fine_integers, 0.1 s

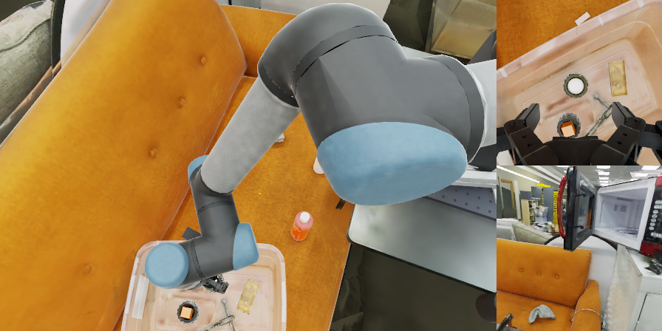R 472 471 182, -7 -14 -99, -99 15 5, 85. Camera 317 577 1102, 15 -41 -90, -94 -34 0
47156,47085,18167,19577,-22692,946,8491

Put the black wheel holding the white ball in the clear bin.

46302,46502,26231,19567,-22679,944,8500
